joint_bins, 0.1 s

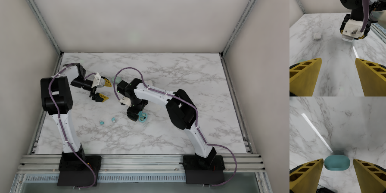R joints 53 129 105 -70 1 -12, 263 21 41, -3 -6 -100, 89 -46 0, 71. L joints 6 123 88 -75 61 112, 356 185 110, -10 -89 -44, -99 11 0, 76. Camera -164 1 956, 50 -1 -86, -1 -100 1

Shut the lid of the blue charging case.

128 128 128 128 127 128 178 128 128 128 128 128 128 208
